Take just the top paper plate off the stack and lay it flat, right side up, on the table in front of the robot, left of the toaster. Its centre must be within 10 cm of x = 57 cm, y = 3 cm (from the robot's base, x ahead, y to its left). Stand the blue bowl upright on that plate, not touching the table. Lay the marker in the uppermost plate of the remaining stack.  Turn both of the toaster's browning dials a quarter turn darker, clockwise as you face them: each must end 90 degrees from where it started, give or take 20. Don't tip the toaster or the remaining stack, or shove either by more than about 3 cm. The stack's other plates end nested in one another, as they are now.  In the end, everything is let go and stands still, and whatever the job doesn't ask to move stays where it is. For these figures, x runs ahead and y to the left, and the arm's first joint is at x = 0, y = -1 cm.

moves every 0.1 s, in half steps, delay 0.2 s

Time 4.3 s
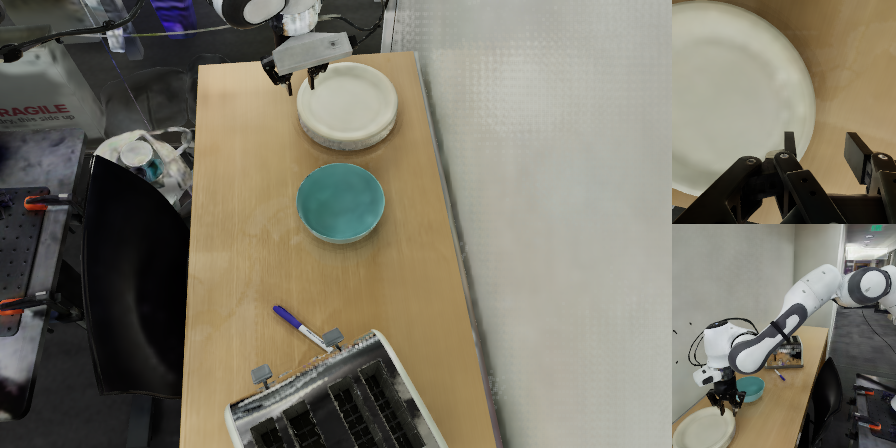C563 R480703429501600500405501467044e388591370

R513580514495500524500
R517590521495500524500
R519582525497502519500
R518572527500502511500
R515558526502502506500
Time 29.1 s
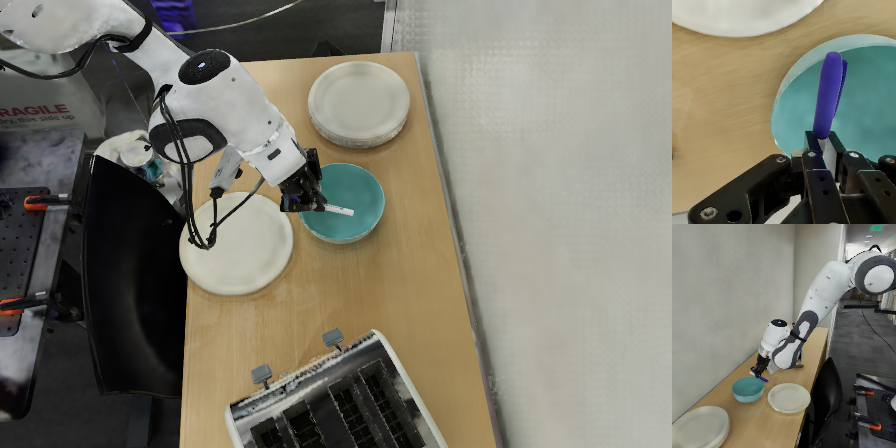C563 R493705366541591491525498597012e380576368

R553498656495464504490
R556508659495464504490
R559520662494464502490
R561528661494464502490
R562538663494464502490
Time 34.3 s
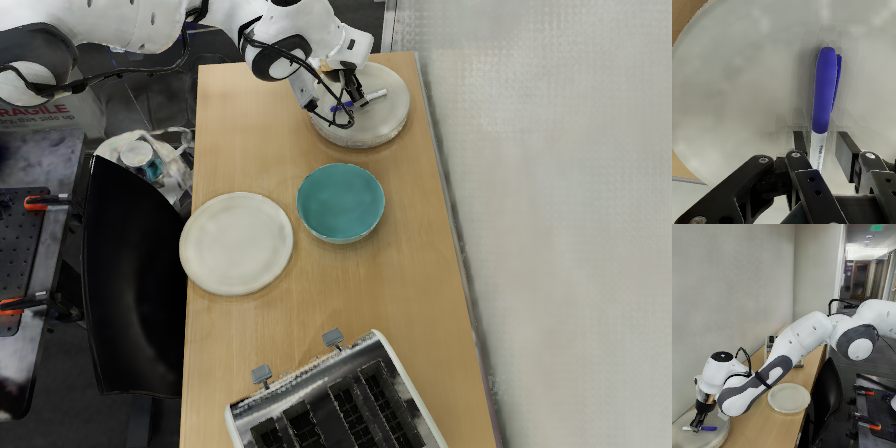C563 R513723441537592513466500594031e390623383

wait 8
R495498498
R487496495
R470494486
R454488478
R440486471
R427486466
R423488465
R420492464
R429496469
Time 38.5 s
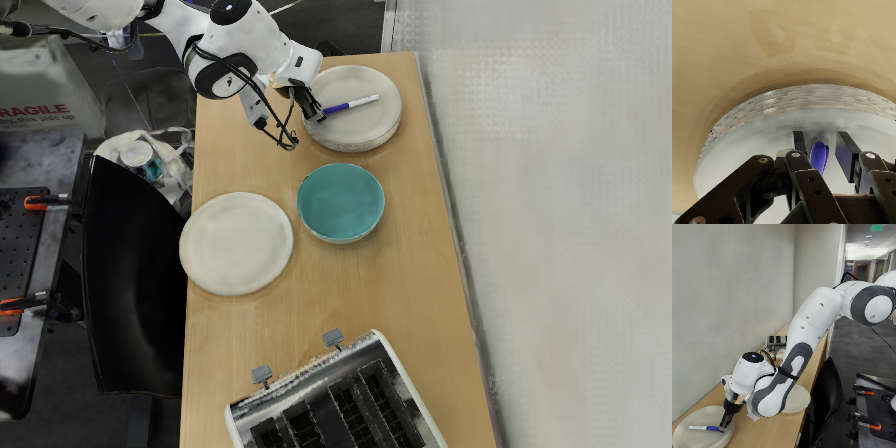C563 R489723431537592513466500594031e385596383

R503500503
R503500503
R503500503
R503500503
R505494502
R505486502
R504472500499498498505
R503460497499498498505
R496450480494490500506
R488444462491482504500
R477442429482468508505
R469440405476458510500
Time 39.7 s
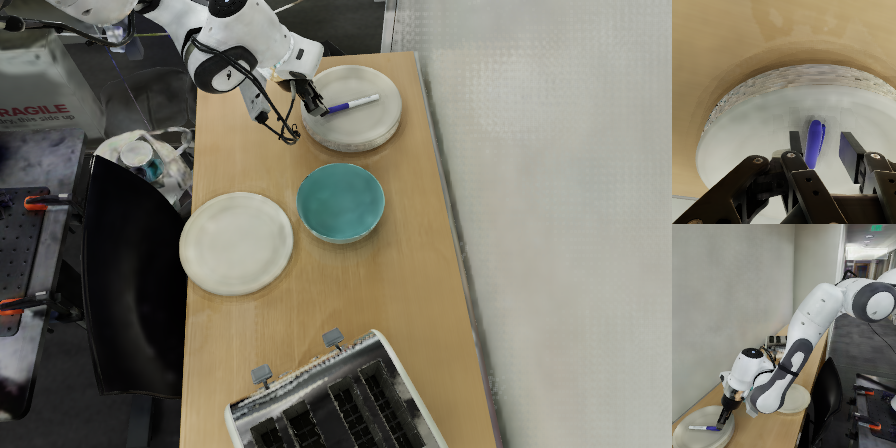C563 R491718431539591514465501593037e384593381

R458444374471444512505
R450450354464432513500
R443456338461422514500
R439460328457416516500
R439464339459418515500
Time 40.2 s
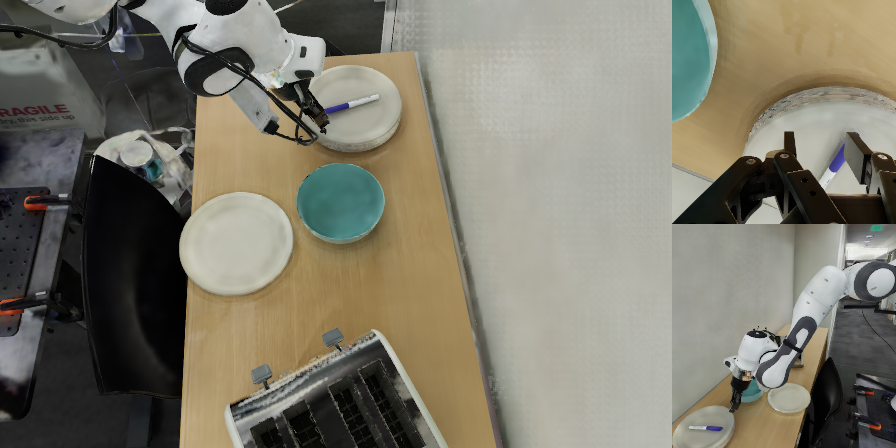C563 R489709413532594510440512579044e383582370

R443464348460422513500
R449468374466432512500
R453472394472442510500
R463478422477454507500
R471482441483464505500
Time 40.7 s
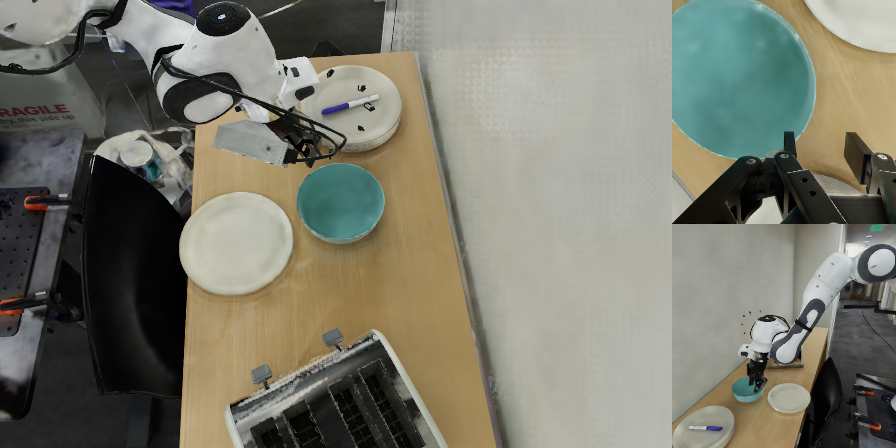C563 R482704385523597500411521540044e380572356

R478486464487476505500
R484488478491486504500
R490490487494492502500
R494490490494494502500
R495490489494494502500
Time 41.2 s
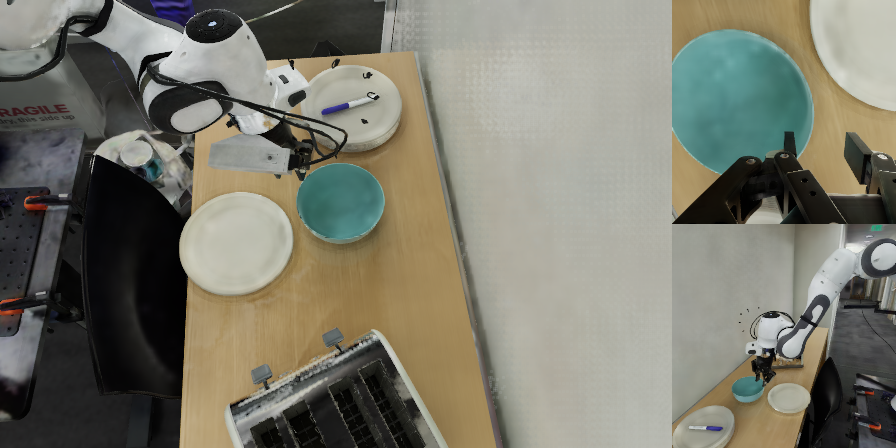C563 R478702377521598497405521523044e377568352

R497490488494496502500
R498490490
R499494492
R500496496
hold
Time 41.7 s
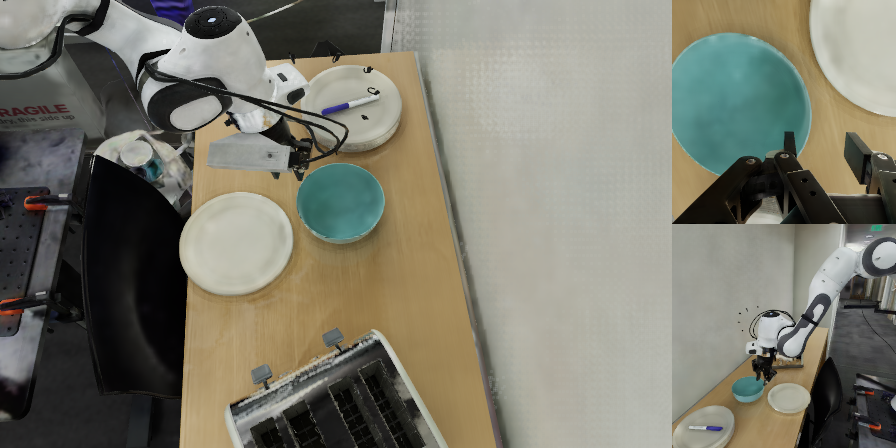C563 R477701376521598495404521520044e377567352

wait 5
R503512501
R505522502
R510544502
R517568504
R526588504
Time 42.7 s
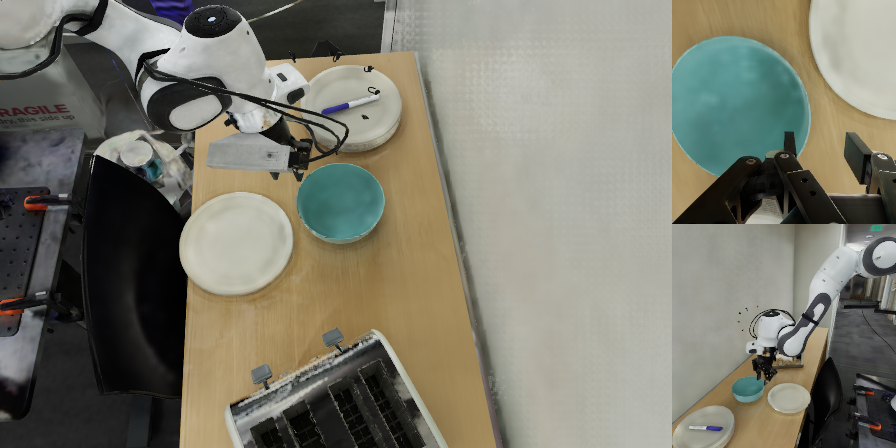C563 R477701375520598495404521520044e377568352

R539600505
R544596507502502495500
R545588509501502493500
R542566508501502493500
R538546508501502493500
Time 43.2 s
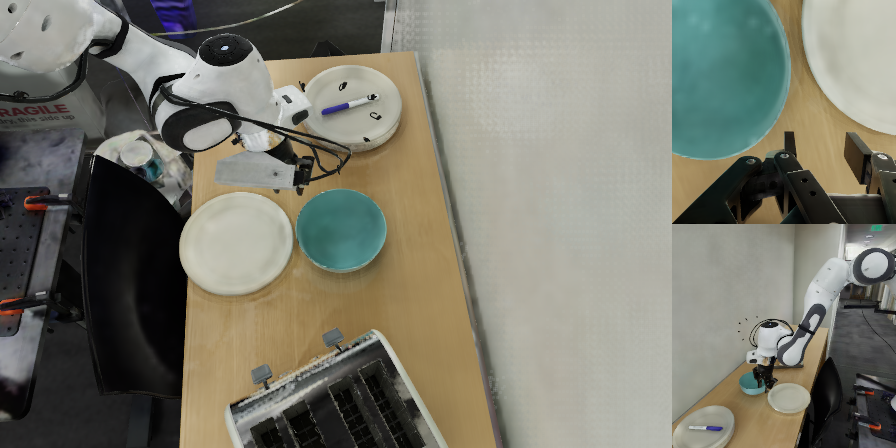C563 R477714375517598495404518520044e382574352

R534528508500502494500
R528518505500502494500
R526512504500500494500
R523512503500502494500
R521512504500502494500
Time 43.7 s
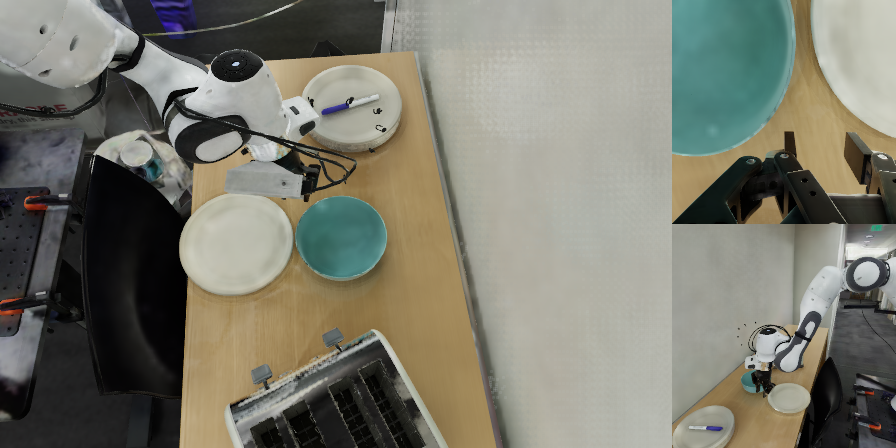C563 R479720376518598496404518520044e386579353

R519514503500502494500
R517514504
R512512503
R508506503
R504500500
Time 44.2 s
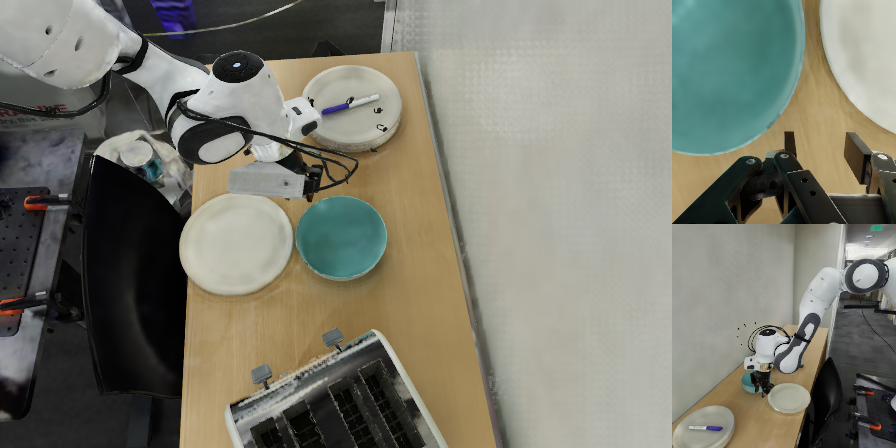C563 R481721376520598495404520520044e387581354

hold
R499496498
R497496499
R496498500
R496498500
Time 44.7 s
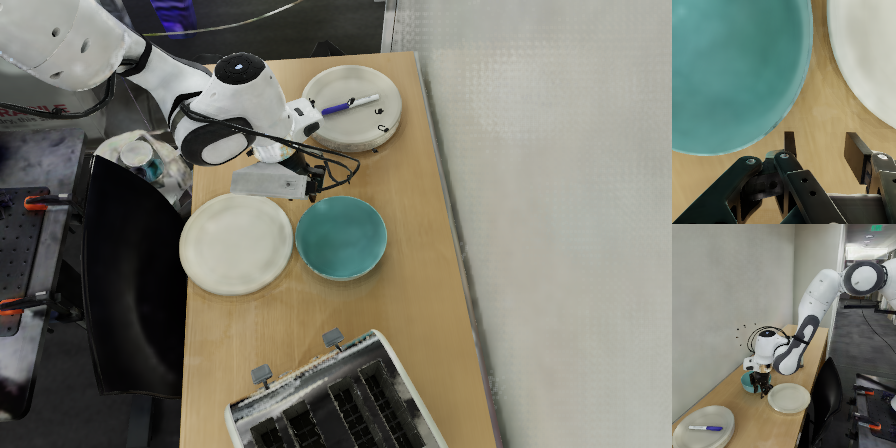C563 R482722376521598495404521521044e387581354

R496498500
R496498500
R496498500
R496498500
R496490500
R494482500
R488464498
R483446496
R479436481
R475434465499504503500
R476450438500506504500
R477466419500508506500
R481492413500508506500
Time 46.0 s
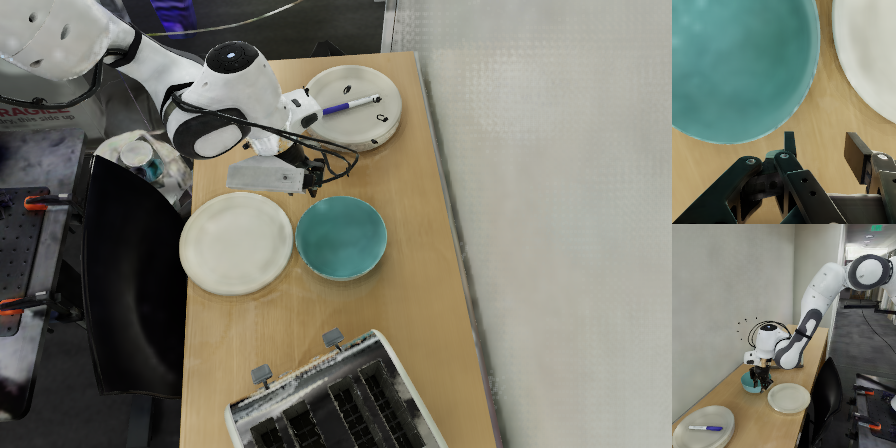C563 R483715375523597495405523521044e385577354

R485510417500506506500
R491530443500502506500
R498544464
R505550485
R509554496
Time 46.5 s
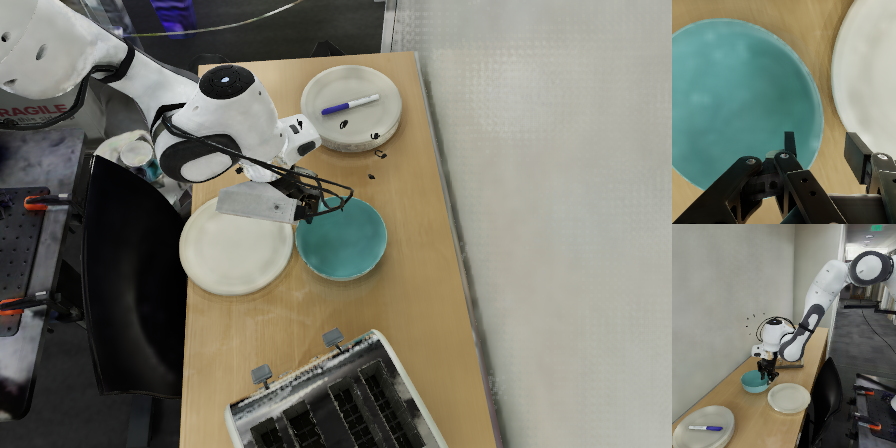C563 R482713360522597493407523527044e383574348

R515544500
R517534499
R519522499
R517512499
R515508500
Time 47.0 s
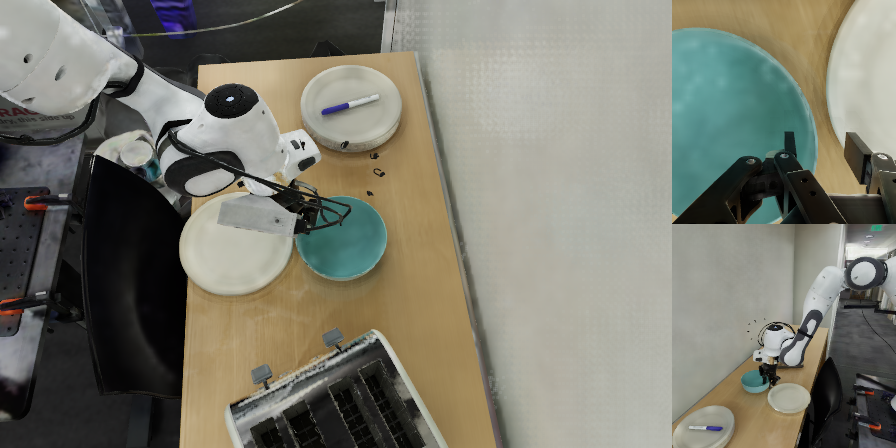C563 R480720358520598493406521528044e386578347

R513506501
R513506499
R511508500
R509508501
R506506500
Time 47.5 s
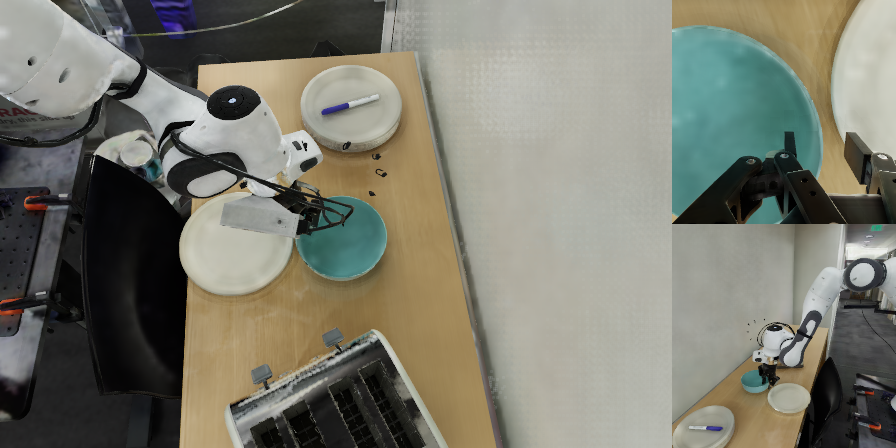C563 R481720358520598493406521528044e386579347

R504504500
hold
hold
hold
hold
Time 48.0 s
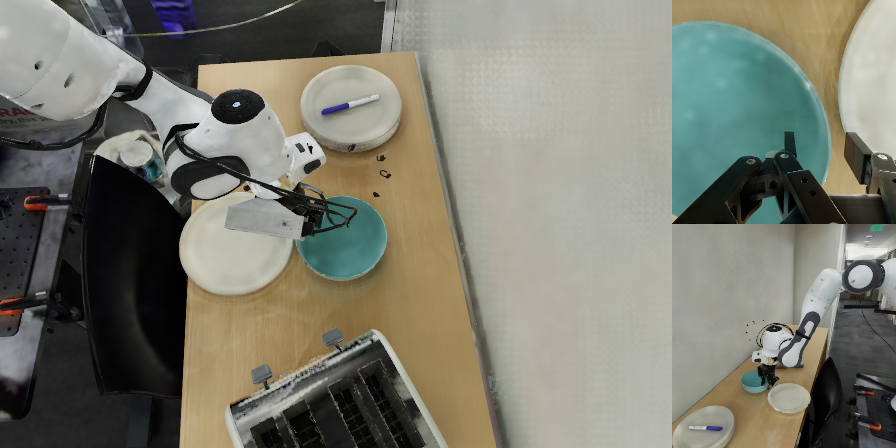C563 R483722358520598494406521526044e387581347

hold
R498498501500502500460
R498498501500502500460
R498498501500502500460
R498498501500502500469
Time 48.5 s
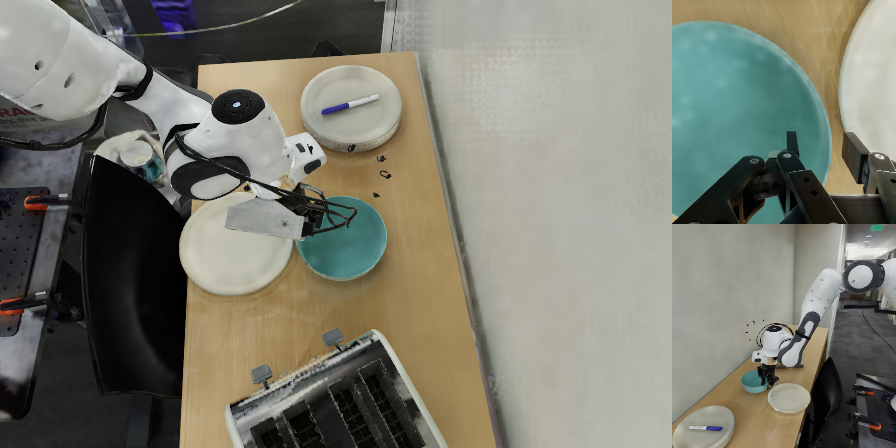C563 R483722358520598494406521526035e387581347

R498498501500502500480
R498498501500502500490
hold
hold
hold
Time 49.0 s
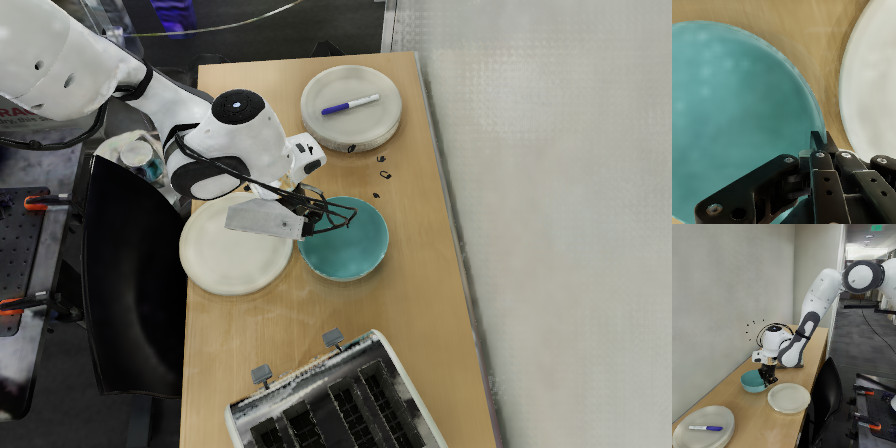C563 R483722358520598494406521526003e387581347

hold
hold
hold
hold
R498492501
R498484501
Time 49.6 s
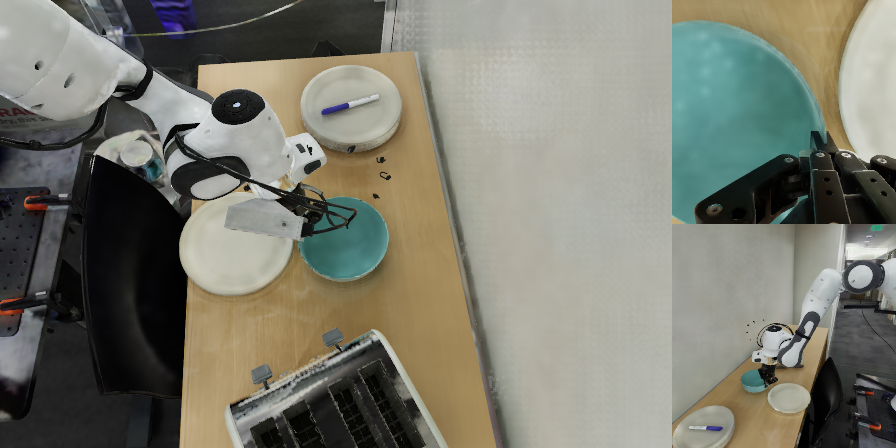C563 R483722358520598494406521527003e387580347

R493464499
R487444499
R474430500
R463424500
R455434502
R452446500500498506497
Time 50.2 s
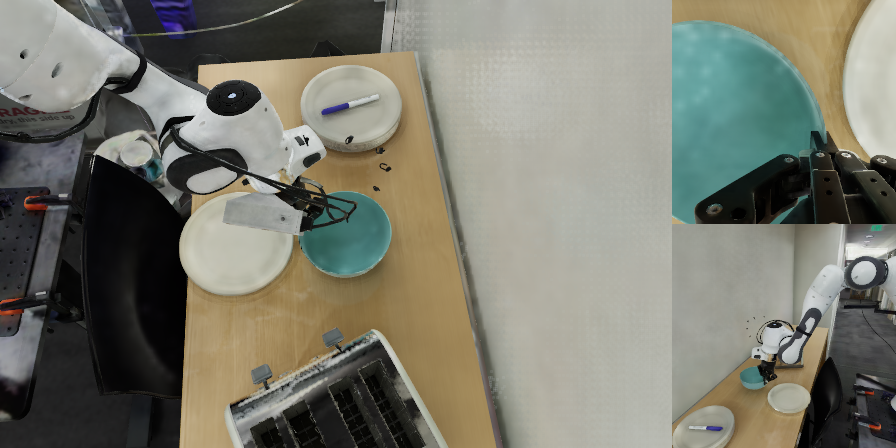C563 R484716358522597494407523527003e385577347

R461466499500498506497
R469480498500498506497
R477490497500498506497
R481494497
R484494498
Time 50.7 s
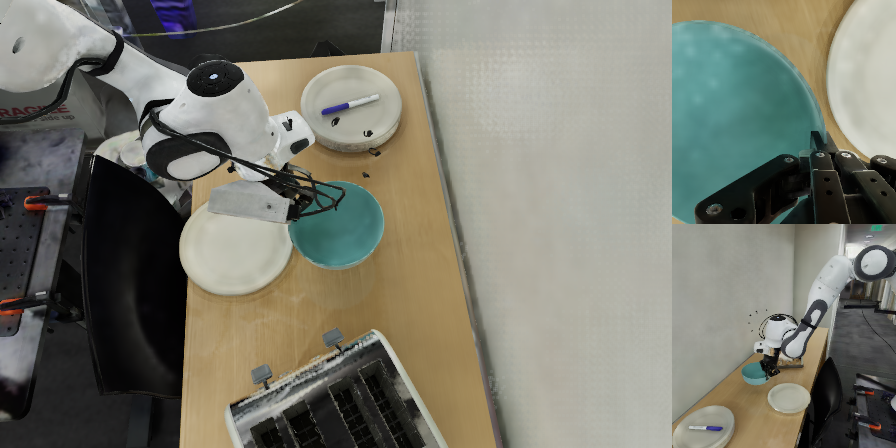C563 R480708359522597494407523528003e380571347

R488494498
R493494499
R497496497
hold
hold
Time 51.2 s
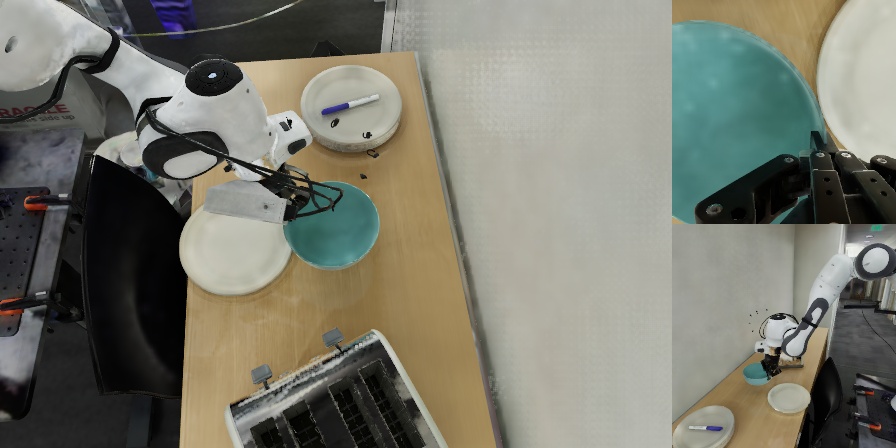C563 R478708358520598494406521527003e379570346

hold
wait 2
R490502502
R479502502
R451502503
R429500506
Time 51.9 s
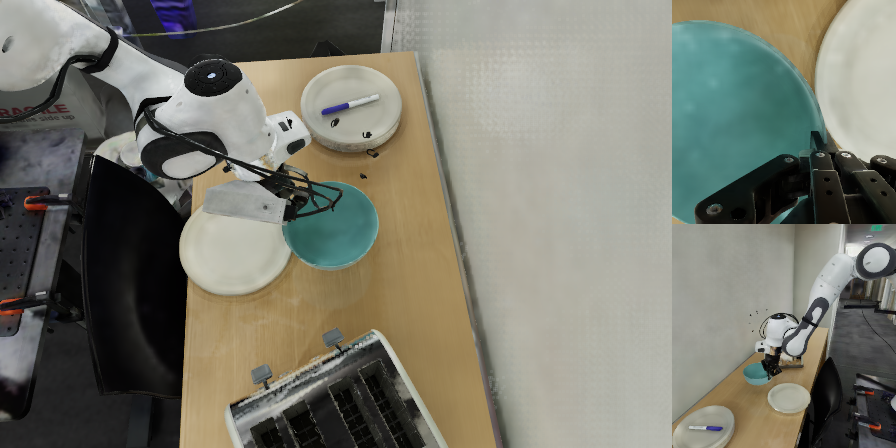C563 R477708358520598494406520527003e379569346

R397498508
R372496510
R352494508498504494497
R340492507497504493497
R349496507497504493497
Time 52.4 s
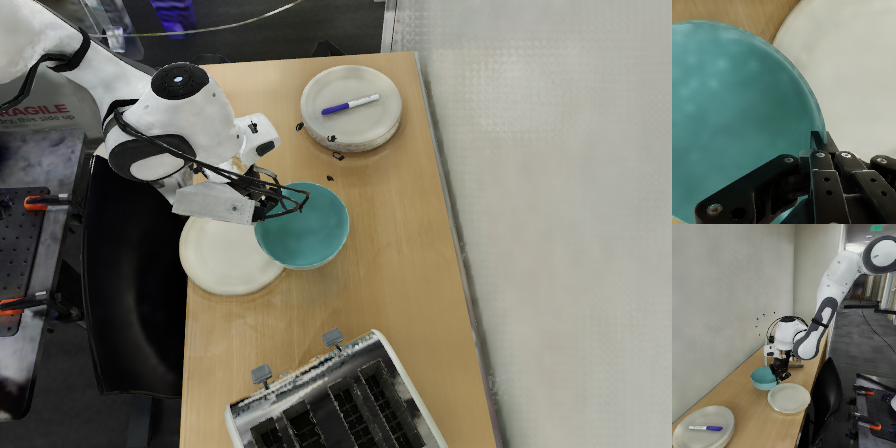C563 R461710359517598495405518526003e374564347

R360500509499502492497
R391508509501502493497
R417518509501504493497
R453526507503504492497
R481534506501502493497
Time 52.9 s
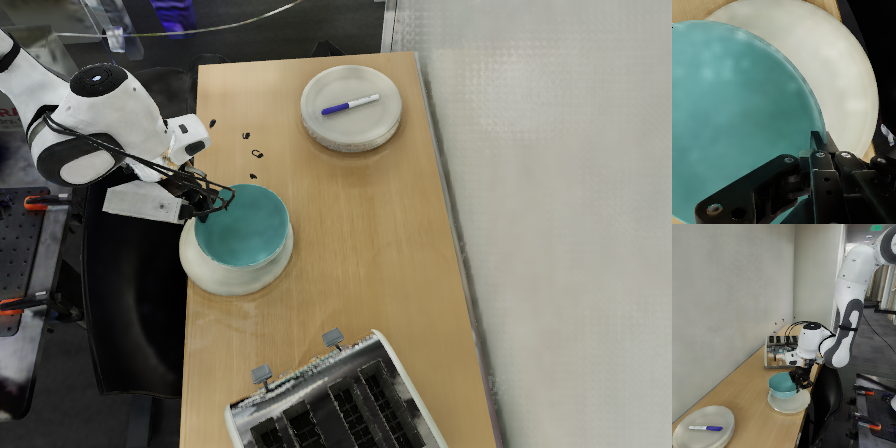C563 R435713360517598493405519525003e365558353

R500534506501502493497
R513536505502502495497
R518530506502502495497
R521522504502502495497
R524514505501502493497
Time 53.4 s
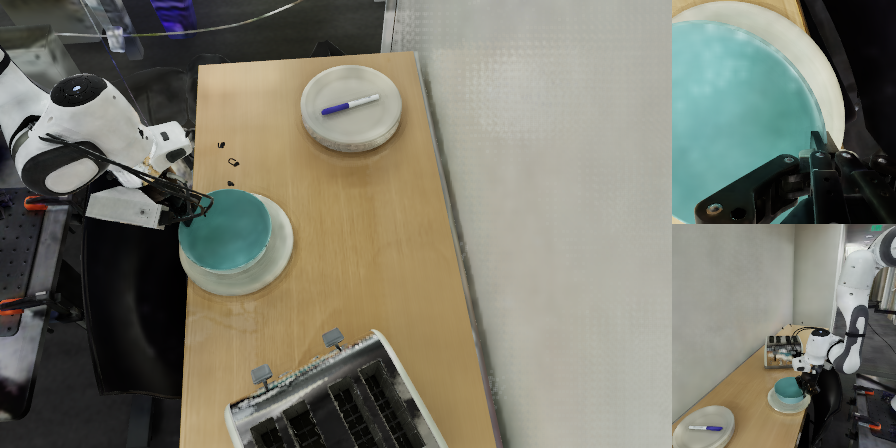C563 R428718360517598493405519526003e366559357

R526508506501500493497
R526506506501500493497
R525504507501500493497
R524504505501500493497
R519506505
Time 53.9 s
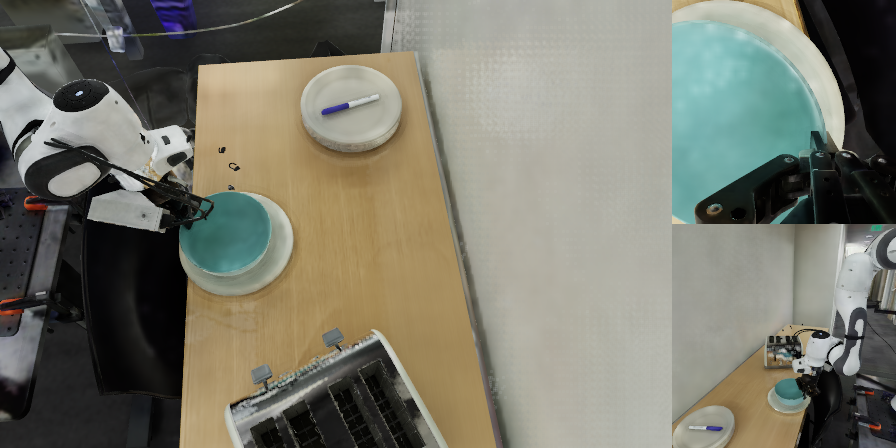C563 R428720360518598493405519526003e368560358

R512506503
R507504501
hold
hold
hold
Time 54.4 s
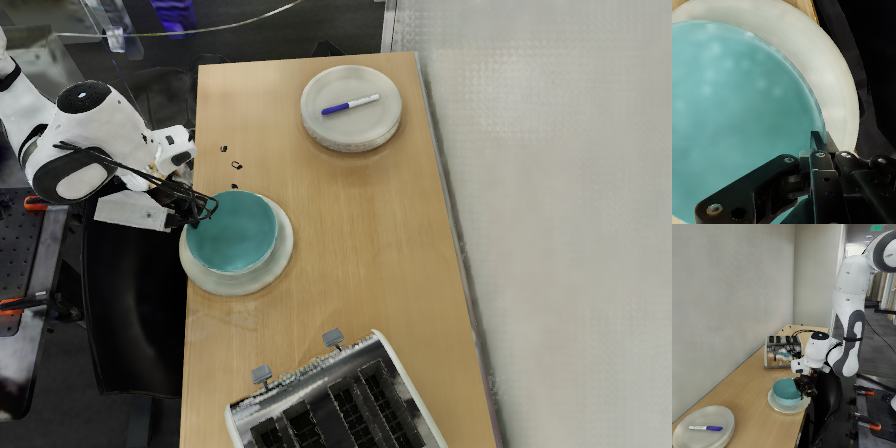C563 R431721361520598494406521526003e369562359

hold
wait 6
R498498501501500502533
R498498501501500502533
R497498499501500502530
R498498501500500500520
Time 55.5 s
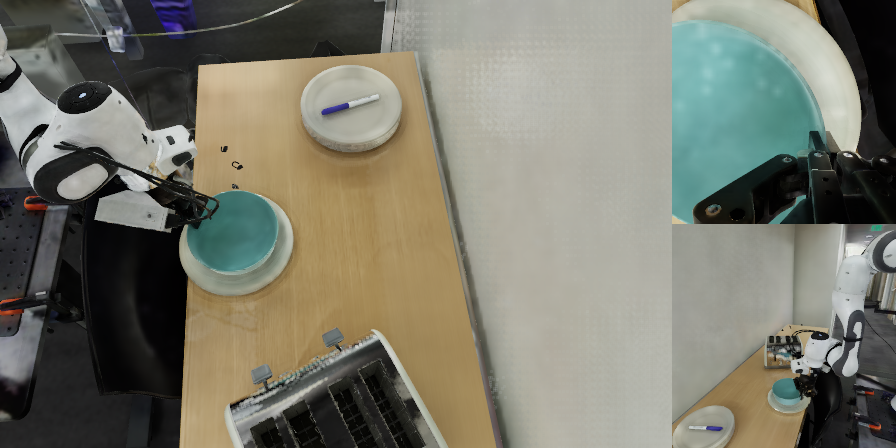C563 R431721361521598494406522526010e369562359

R498498501500500500510
hold
hold
hold
hold
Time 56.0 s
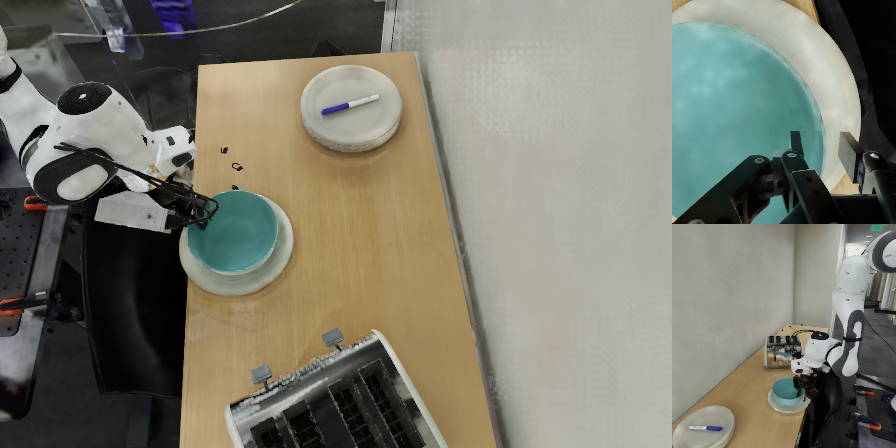C563 R431721360520598494406521527035e369562359

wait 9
R499494498
R497488499
R494474500
R491460499
R492448492497498503500
R495438487493496505500
R508436468487488505506
